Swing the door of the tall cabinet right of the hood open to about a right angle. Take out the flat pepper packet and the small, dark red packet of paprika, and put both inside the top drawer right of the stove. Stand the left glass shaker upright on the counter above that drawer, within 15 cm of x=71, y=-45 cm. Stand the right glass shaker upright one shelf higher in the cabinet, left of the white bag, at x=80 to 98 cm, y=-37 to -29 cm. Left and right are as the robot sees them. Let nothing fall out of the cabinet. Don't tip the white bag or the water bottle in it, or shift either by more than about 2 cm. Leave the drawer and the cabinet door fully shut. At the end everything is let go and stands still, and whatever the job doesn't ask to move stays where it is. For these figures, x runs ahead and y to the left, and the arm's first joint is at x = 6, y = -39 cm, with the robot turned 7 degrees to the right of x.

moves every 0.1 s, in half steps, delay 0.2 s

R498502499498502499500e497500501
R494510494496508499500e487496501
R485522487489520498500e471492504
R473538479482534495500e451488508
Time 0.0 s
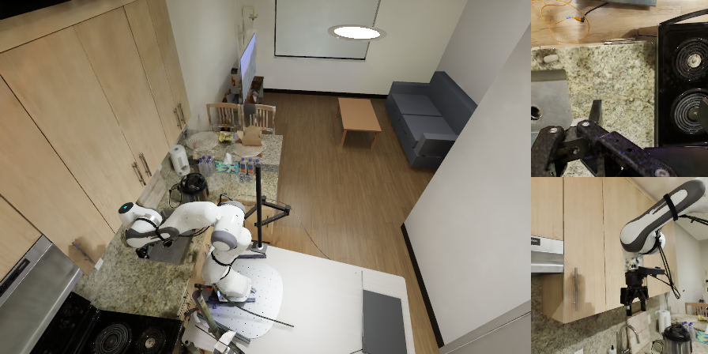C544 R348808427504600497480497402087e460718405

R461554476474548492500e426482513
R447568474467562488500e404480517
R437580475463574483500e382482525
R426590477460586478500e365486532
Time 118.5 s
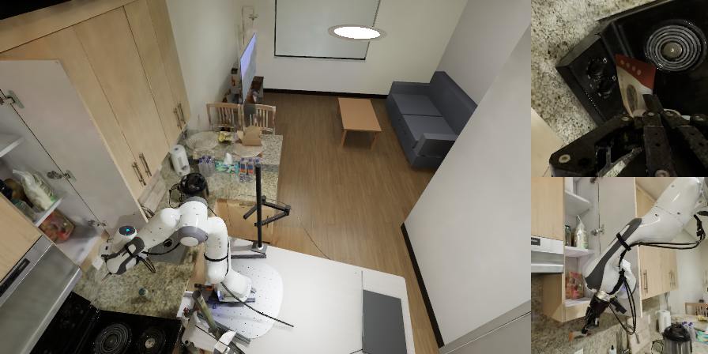C544 R294831407452586481576529442000e420717409

R544752513434628437499e326586501
R560756514443634435499e328600498
R575754517448638434499e336614496
R589748521457640435499e346626493
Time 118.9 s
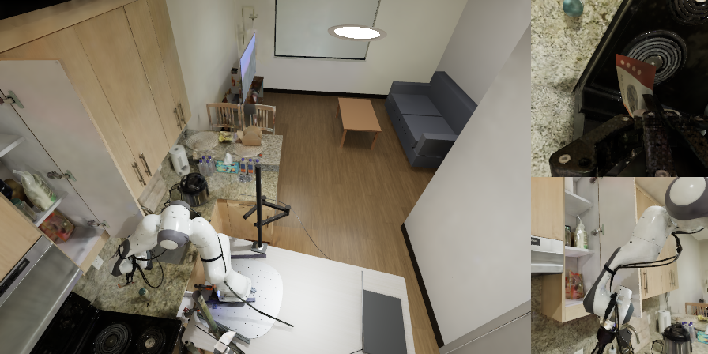C544 R303867410467591473528482406000e399725410

R600738526466640436499e360636490
R610726530474638439499e372642489
R617712533481634442499e388644487
R620694537489626449499e404642486
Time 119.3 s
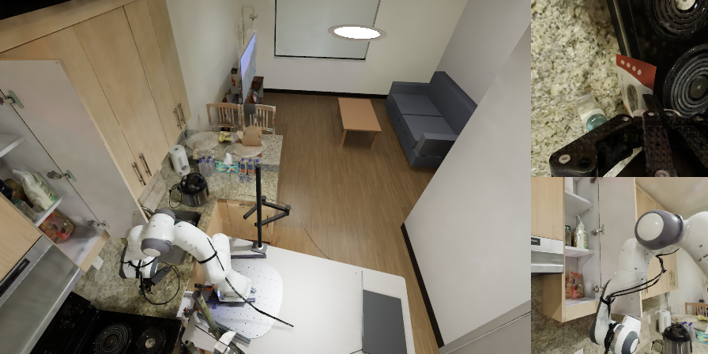C544 R321901413480593470452464420000e379740411

R619674539495618453499e419638484
R611654539499606458499e435630483
R601632536502592465499e447618482
R584608532505576472499e459602482
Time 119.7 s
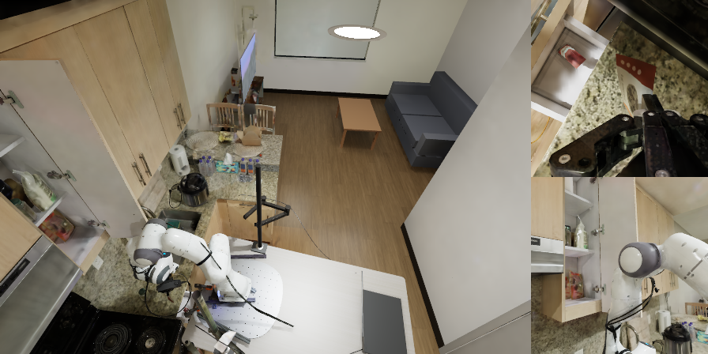C544 R344930418489596474405482475000e365760410

R565584529507560478499e471582483
R540560522507542486499e480560484
R518538517507524493499e488540485
R502524511505514496499
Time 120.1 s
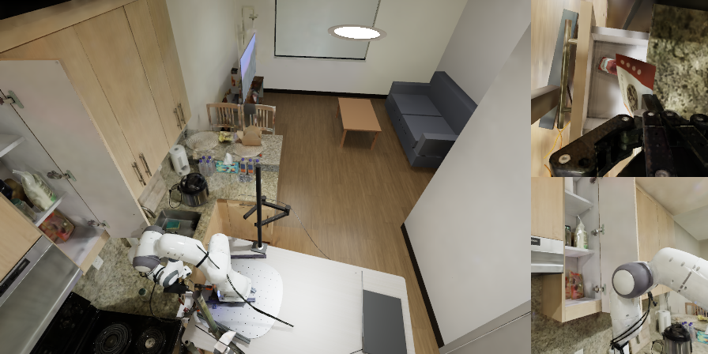C544 R357942421494597477400495508000e360771410

R496514509506508499499
R496512509506506499499
R499512509506504499499
R502512508
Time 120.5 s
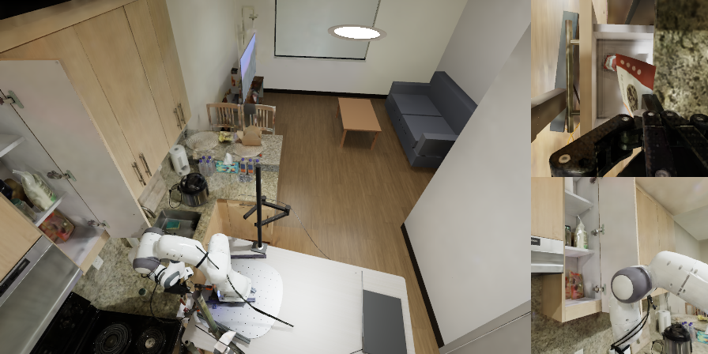C544 R357944421494597478401496512000e360773410

R503512507
R504510505
R502506504
R502502504
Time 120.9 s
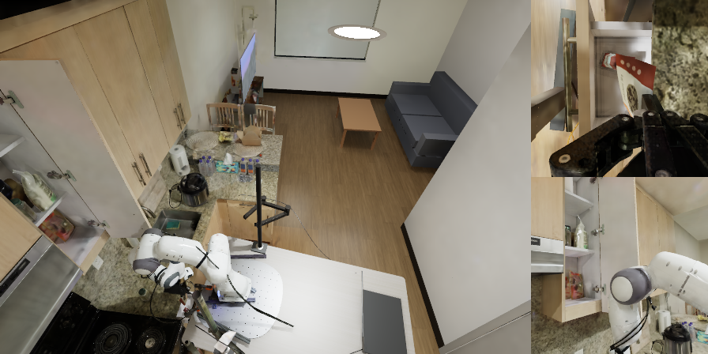C544 R357945422493598479401496514000e359774409

R499500504
R499498504
hold
hold
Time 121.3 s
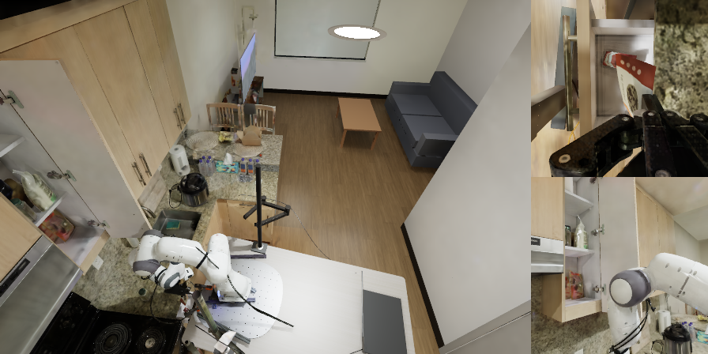C544 R358946422494598480401497514000e359775408

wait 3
R508526503
R514556507501500498499
R521582512
R524602514501498496499
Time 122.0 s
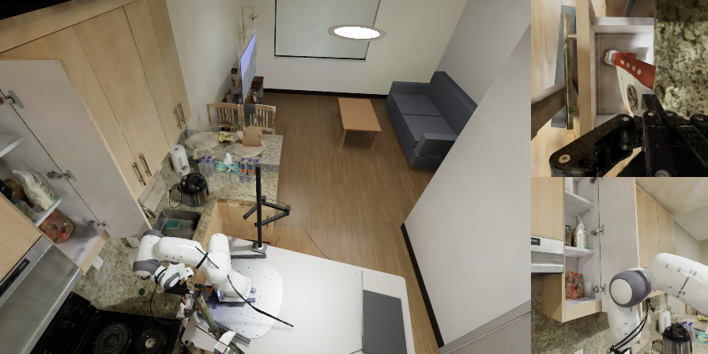C544 R358946423494598481401497515000e359777408

R524612514502496494499
R518606512
R514606507503496492499
R512606503505498489499
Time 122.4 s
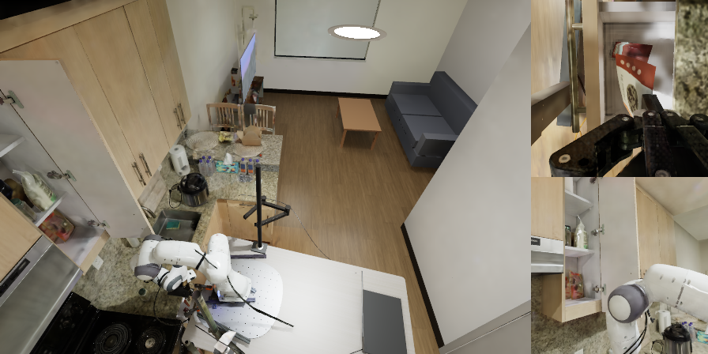C544 R362960425498598482401500515000e357789408

R507582500504498491499
R505570496503498492499
R502558497501498496499
R499540497
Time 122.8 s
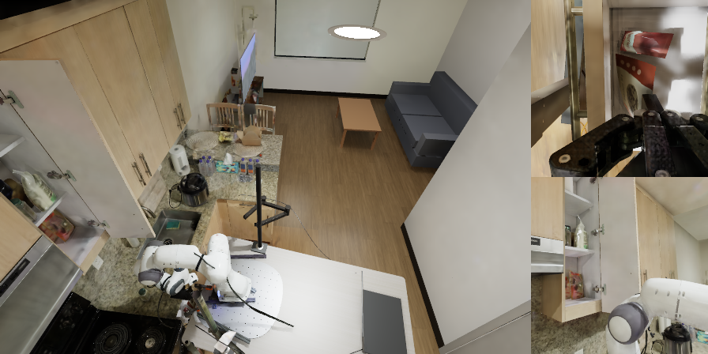C544 R364971425501599484401504515000e356800408

R499526497
R501514496499496497522
R501508496499496497522
R501504496499498497520
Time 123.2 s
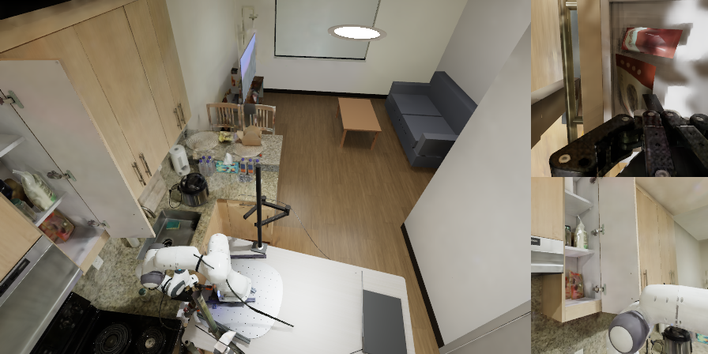C544 R364976426502599484401504515003e357806407

R501502496498498499511
R502502497
hold
hold
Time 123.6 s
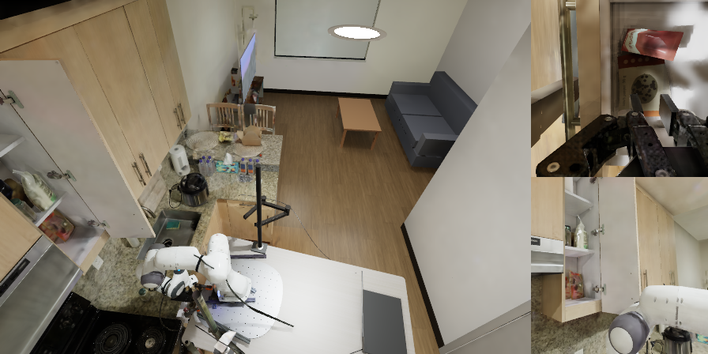C544 R364977425503599484401505514023e357807407

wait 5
R491460499494498506500
R484418499489496509500
R481410497486482514500
R479408495483468518500
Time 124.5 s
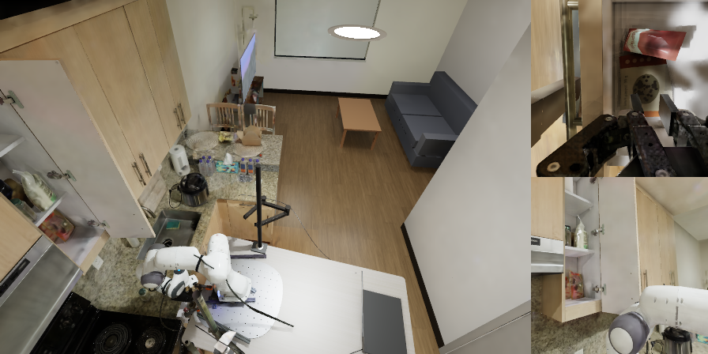C544 R364976425503599484401505513023e357806407

R483420493483458518500
R491432489484452516500
R496442485486450517500
R496448485486448517500
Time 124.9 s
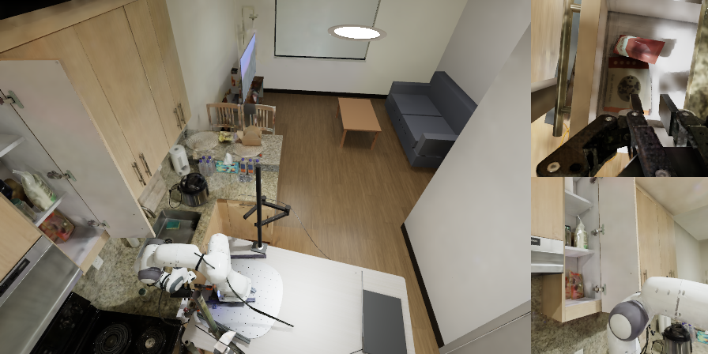C544 R360968425499598478400499499023e356798409

R497452486487446515500
R496452488489446517500
R497456486489446517500
R500458486489446517500
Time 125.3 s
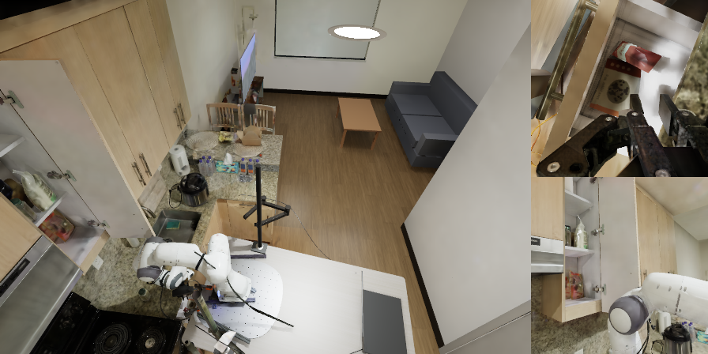C544 R358963424499596471405490471023e356794409

R502462487491446518494
R503464488491446518494
R505468489492446516495
R507470490492446516500
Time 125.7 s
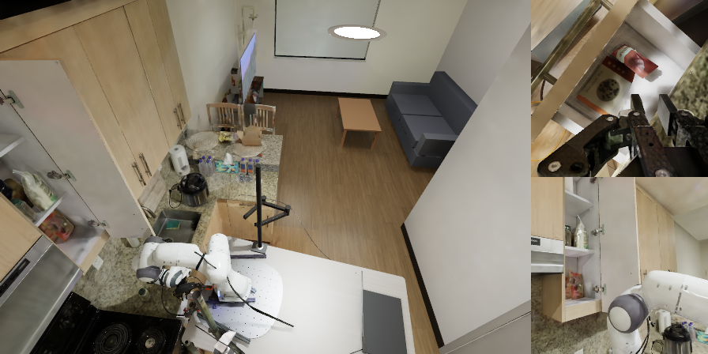C544 R357962423499595468415482450019e356792409

R507472490491446518500
R508472491492446519500
R508474491492446519500
R510476492492444519500
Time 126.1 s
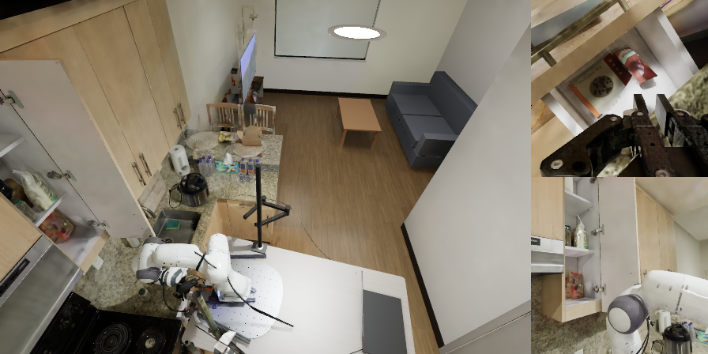C544 R357961422501593465433474431016e356792407

R508476491492444516495
R510478492492446516495
R509480494492446516495
R507482493491446518500
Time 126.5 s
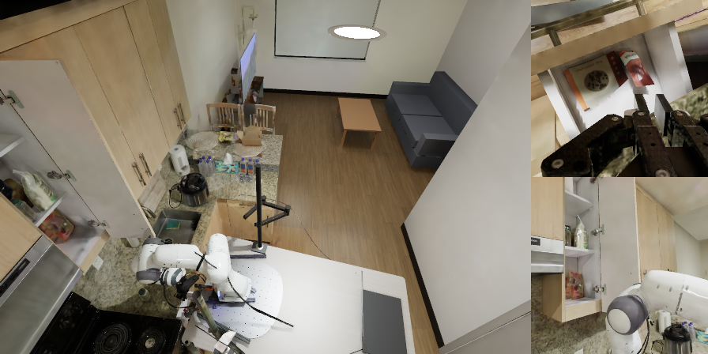C544 R358960422503593462456467416012e356792406

R508482496494460513500
R507484497494476508500
R507486497497488505500
R505486496498492503500
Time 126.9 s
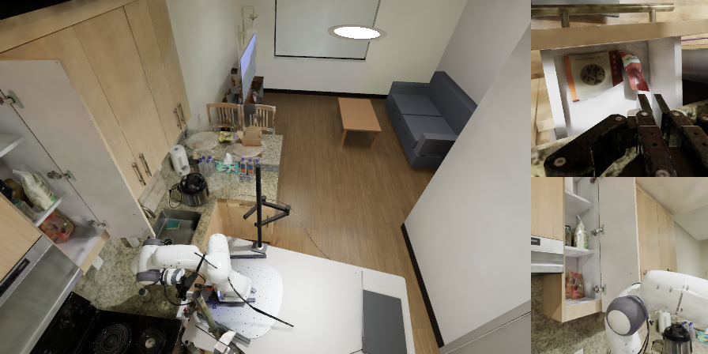C544 R358959421506592461479463410009e356792405

R507486497498494503500
R507486497
R505486496
R502488497
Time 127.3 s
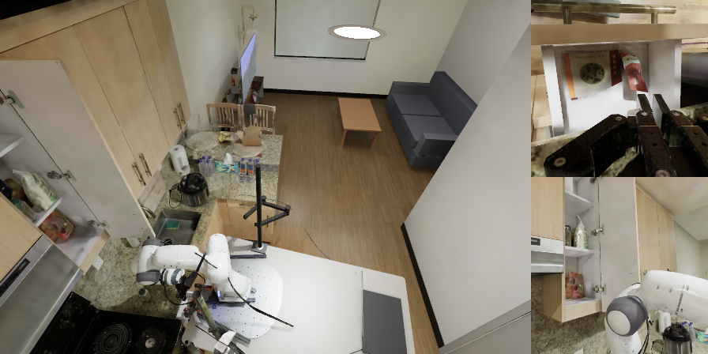C544 R358959421506592460482462409009e357792405

R498490496
R495492497
R494492498
R496494499
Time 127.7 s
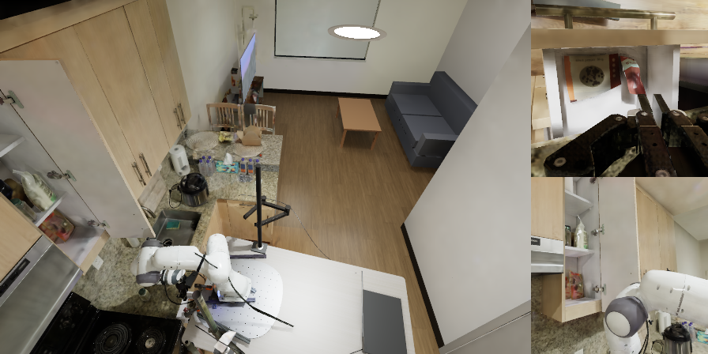C544 R359958421506591460484461409009e357791403

hold
hold
hold
hold
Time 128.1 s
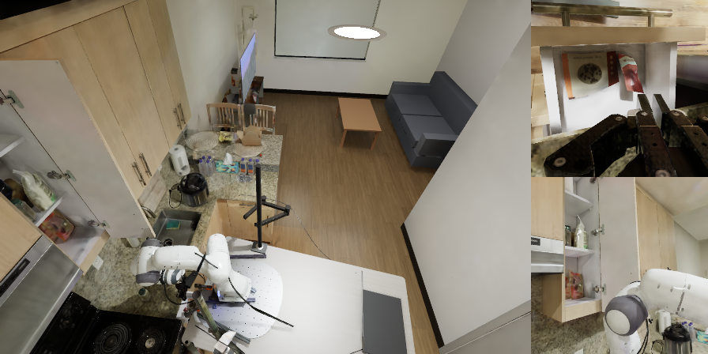C544 R359957420506591460483461409009e357790403

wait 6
R524516514497502498500
R547528527495502497500
R570540540492502497500
R560538536492500497500
R564542538492500497500
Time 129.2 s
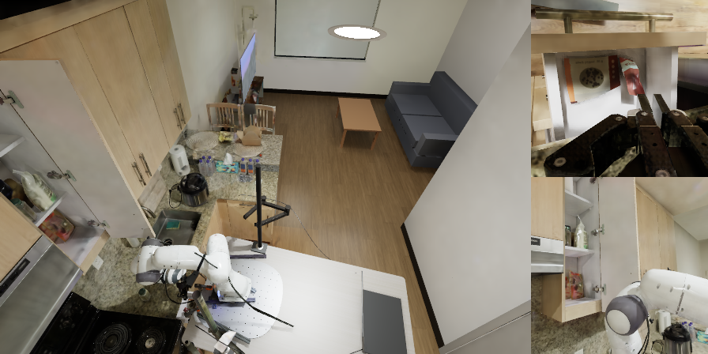C544 R363958422506591458482460410009e357792406

R564544538495500497500
R570550540493500496500
R550544529
R559538520498498496492
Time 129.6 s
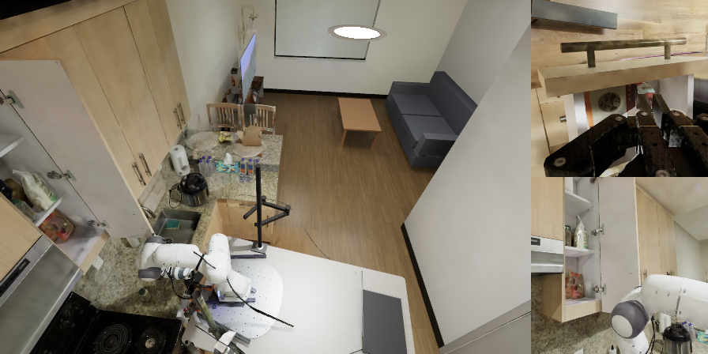C544 R372962427506589455481457412009e356796412

R569532512499496497492
R581528509502496497495
R588540501
R590552498
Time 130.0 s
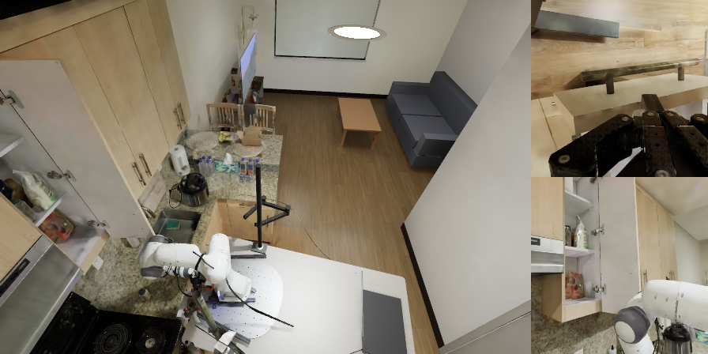C544 R383966430507588454480456413001e357802416

R567548497
R545568497503500499490
R523588498503500502498
R509592501e519578529
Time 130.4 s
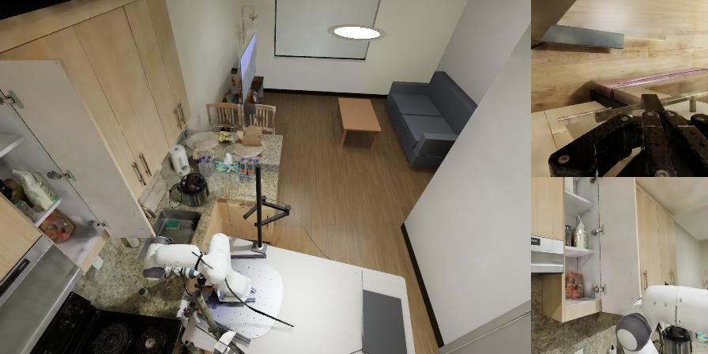C544 R393969430508588454480456412001e357807417

R494594506506498506500e521576533
R479592510507498512500
R449574519508498520500
R428556521509498526500
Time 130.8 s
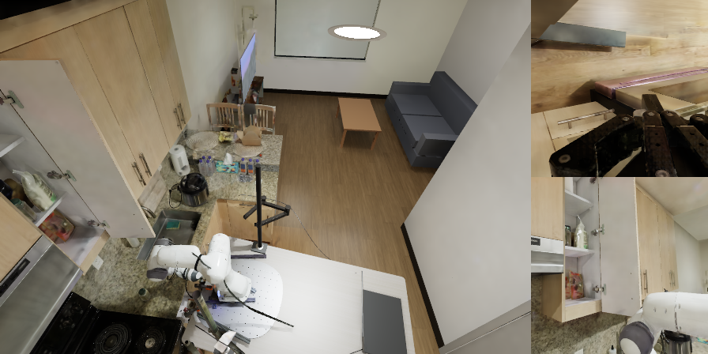C544 R394979428506589454481456412000e359815419

R443540520509498518500
R432532519509500526500e510512538
R415532520510500536500e512512547
R399532521510502546500
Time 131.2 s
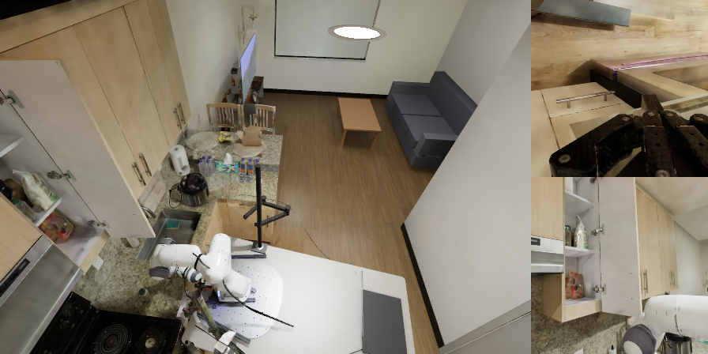C544 R386984430495590456488456411000e360818424

R388528523510502550500
R382526522509502552500
R381524523508502553500
R390524520508502546500e521528543
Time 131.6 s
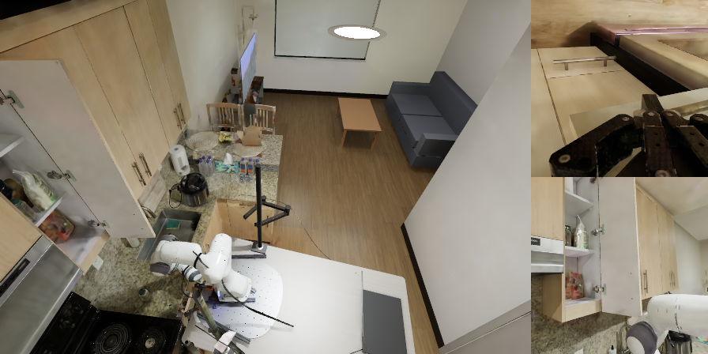C544 R376985432478589460496458409000e361818428

R402524521508502539500e520528538
R420522516507502526500
R433520513507502519500
R441520509504502512500
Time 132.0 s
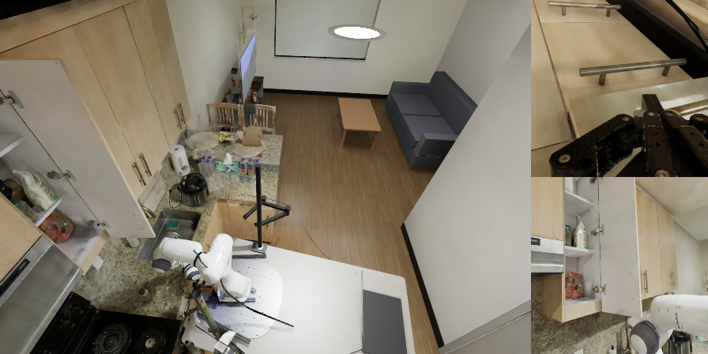C544 R362986434459583463504461408000e363820433

R445518506503500509500
R457518503503500507500
R457518503503500507500
R459516504503502507500
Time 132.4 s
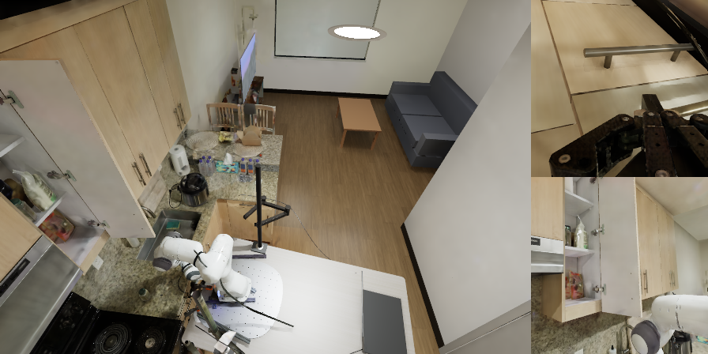C544 R357986435455582465506463407000e363820435

R459514504501502506500
R494490494503504492500
R530466484506504477500
R529438478505504460500
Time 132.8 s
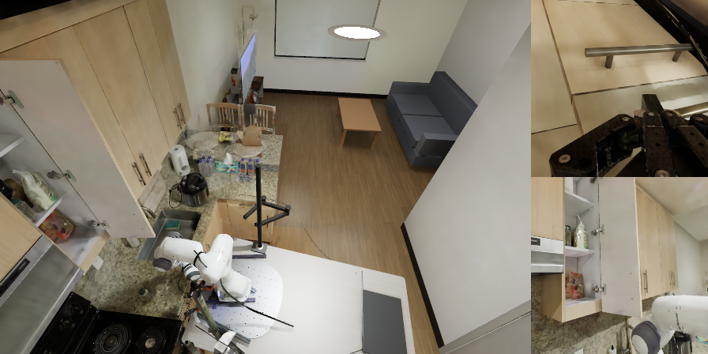C544 R357987435454582465506464407000e363819434

R527410470504504447500
R515390464502502439500
R508378460504500437500
R506372456506500441500
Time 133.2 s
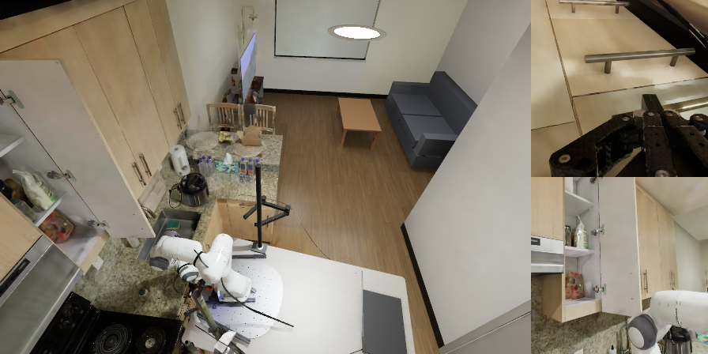C544 R358982434466588468498465406000e361812432

R508368452510500449500
R506362444516500458500
R499354437521500468500
R492346432525500473500
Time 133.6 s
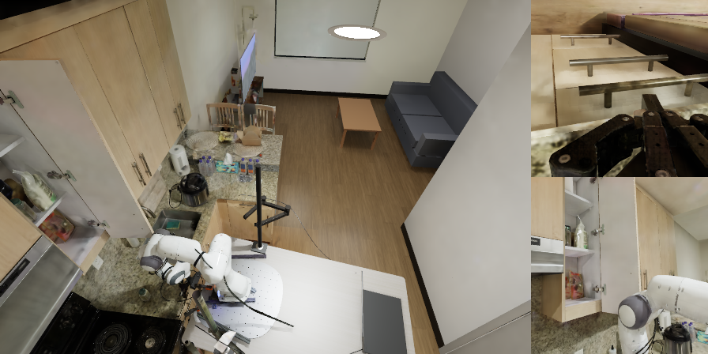C544 R355966428490595470489469405000e357795422

R493342428528500476500
R505382450521498483500
R516422472513500487500
R528460497507500493500
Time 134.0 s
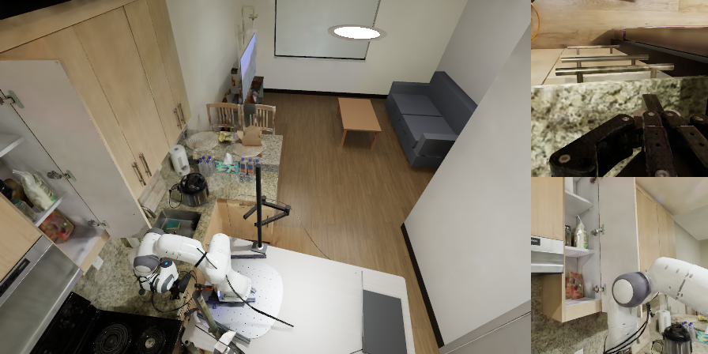C544 R348944416501598482486482403000e359777412

R533484512504500493500
R528494516504500493500e503492495
R523496513503500495500e503494492
R514494507
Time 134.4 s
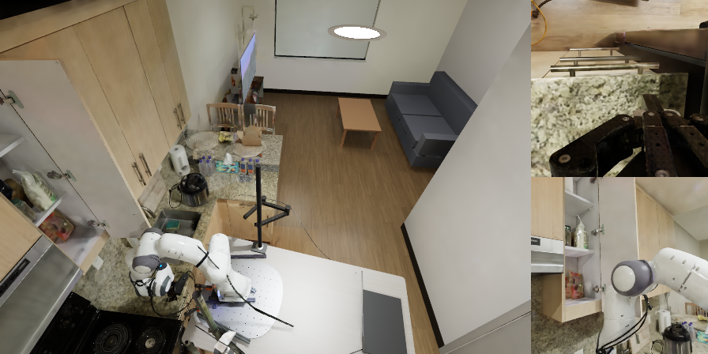C544 R349940415503599484485484402000e361770408

R508494503
R501494498
R498496499
R497496498
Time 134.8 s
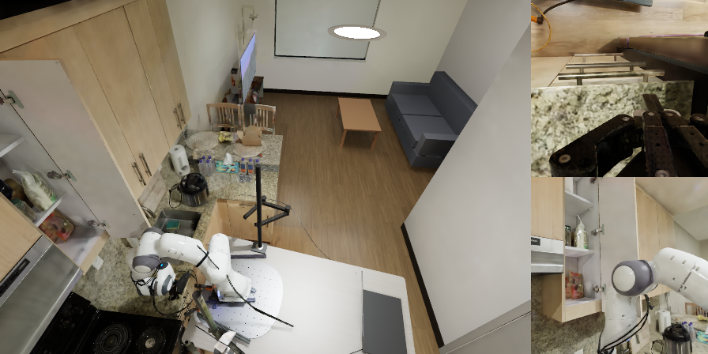C544 R352940416505599484485485402000e361770408

R499498497
hold
hold
hold
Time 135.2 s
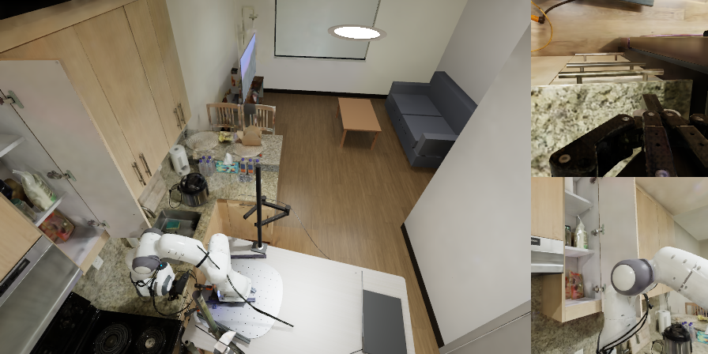C544 R352939416505599485485486402000e361769407

hold
hold
hold
hold
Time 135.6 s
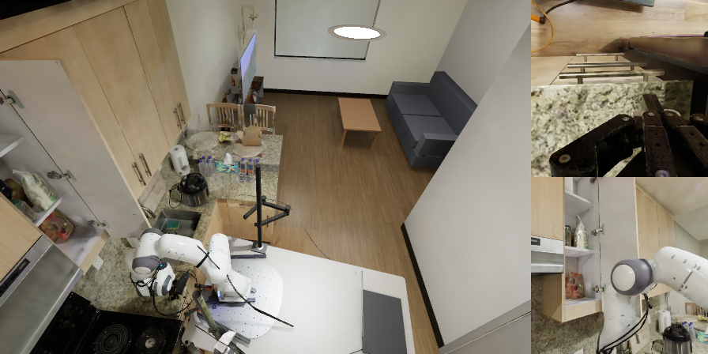C544 R352939416505599485485486402000e362768407

R498458513498498503500
R498412528497494508500
R500370543495490511500
R500340546492488516500
R506328548489488519500
R513324545490486522500
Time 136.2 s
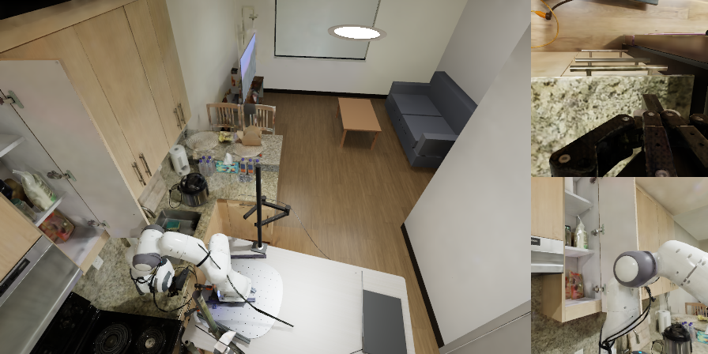C544 R351930421503599487488487402000e365761408

R521326543489484524500
R525330541489484527500
R526332539488482533500
R525332541488478535500
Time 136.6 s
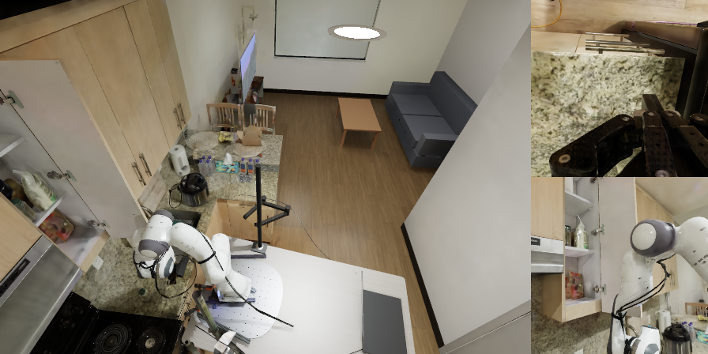C544 R352907430494599485494485401000e380740413

R521334548487474542500
R515334553488472547500
R500340560488470550500
R489346567492468552500
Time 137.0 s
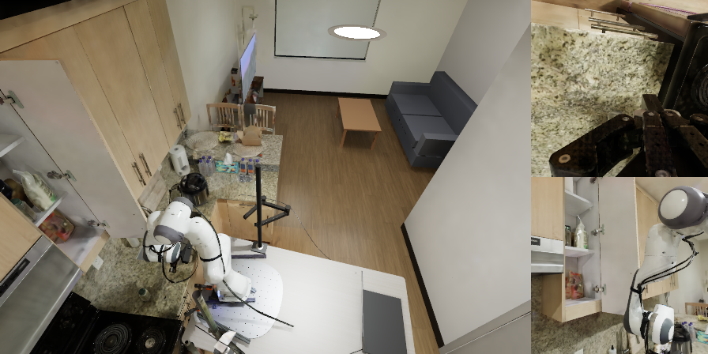C544 R354886438481596480506480402000e403724417

R469356575493466550500
R455364581495464550500
R439374587494462544500
R422382595495458540500
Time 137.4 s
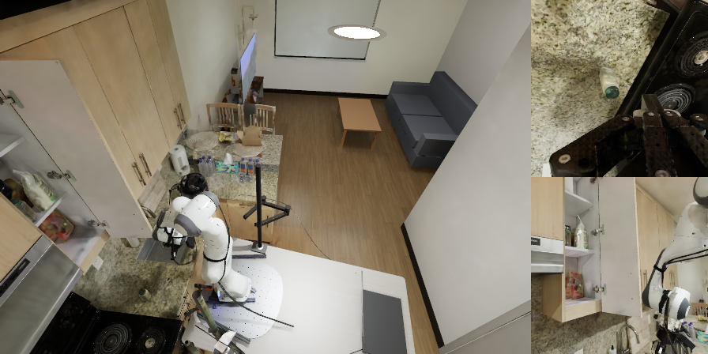C544 R353865449463588471525479405000e427716419

R409392600494456534500
R400402602494454530500
R393414599495452525500
R388426598494450523500
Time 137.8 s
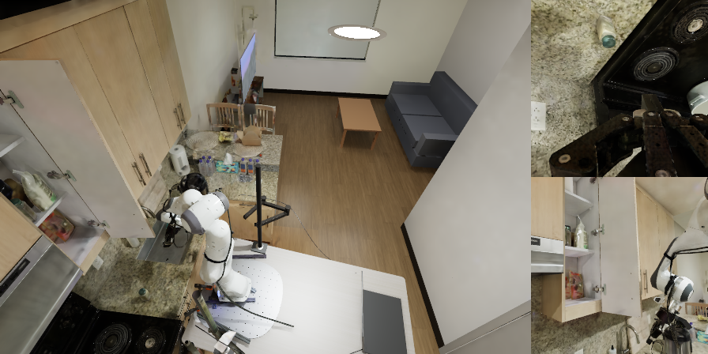C544 R341843461450576457548483414000e432716421

R383434588494448523500
R382436579494446523500
R381434560494446523500
R378430541495446525500
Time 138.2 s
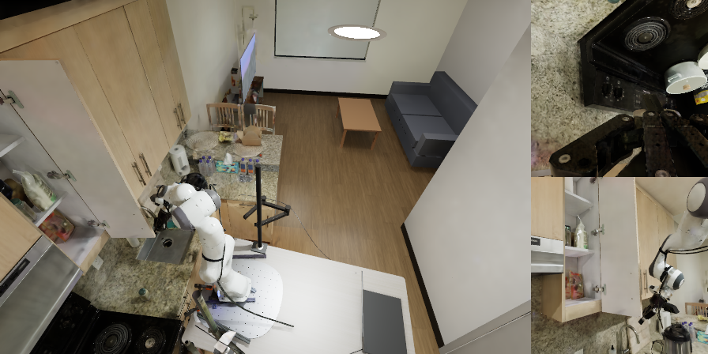C544 R328829469451568445566487426000e422718426

R381422509494448527500
R387416482494448530500
R416444485494462523500
R445470496497476515500
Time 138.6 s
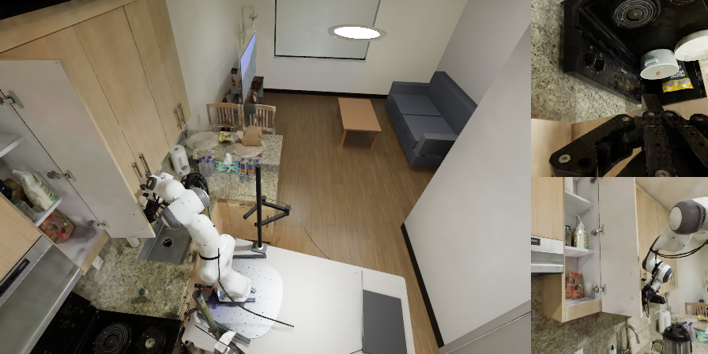C544 R312815470460559430584494447000e408724432

R469494510499488509500
R482502517498492506500
R484502516498494506500
R483500515498494506500
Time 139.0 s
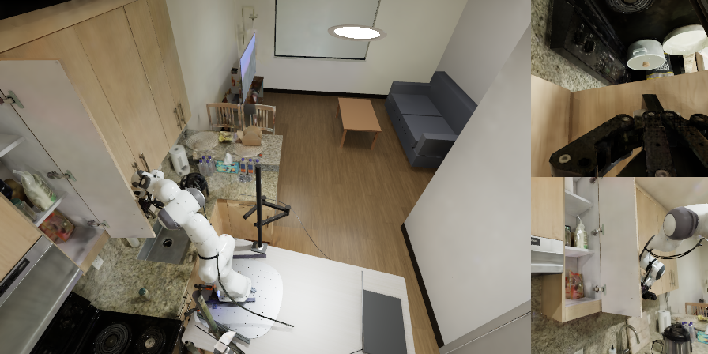C544 R307811468463557427589497454000e404726434

R482502512498496506500
R486502507
R491502503
hold
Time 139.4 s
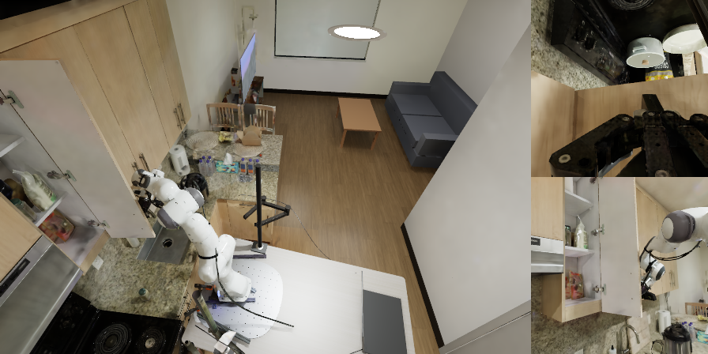C544 R305811470463556425590499456000e402728435

hold
R503496499
R504496498
R504496498
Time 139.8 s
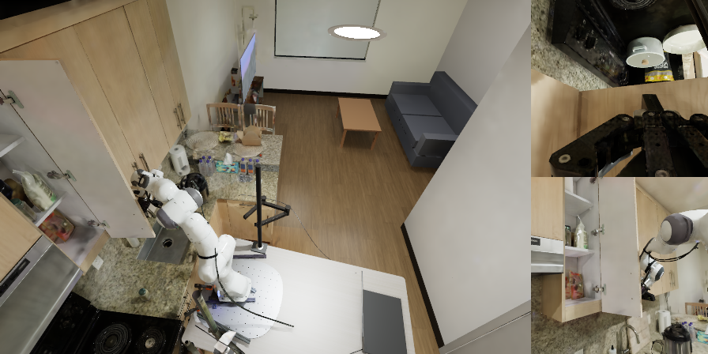C544 R304812470464555425590500456000e401729436

R504498498
R504498498
R504498498
R504498498
R504498498
R503498473
R502498451
R502498439501504498500
R499500437503508499500
R498502438503518499500
R499502437503526499500
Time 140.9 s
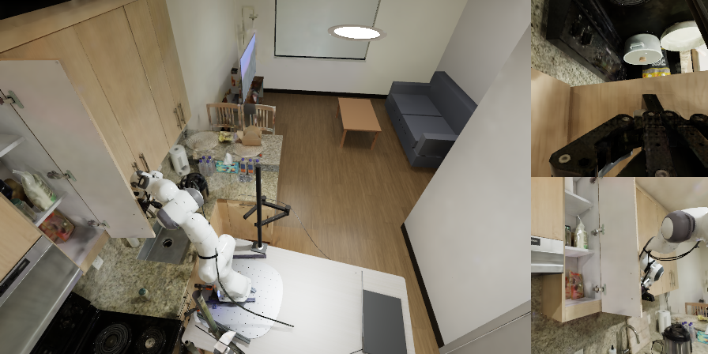C544 R305811465464555424590500457000e403727434

R499502434501532498500
R496500423501534498500
R492500415499536497500
R489500416499536497500
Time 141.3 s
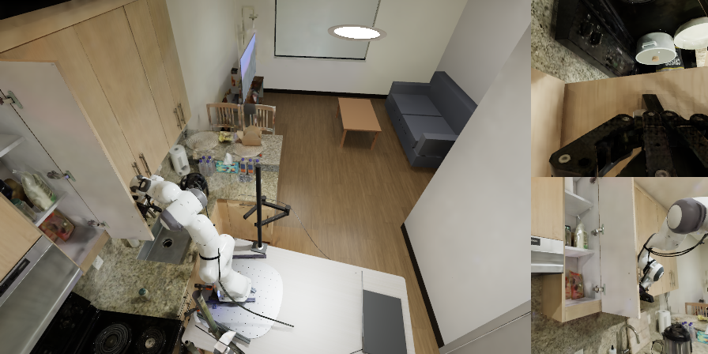C544 R303811459456555429585501448000e409723429

R485500418499536497500
R482502423499536497500
R479502431501538498500
R477504437501538498500
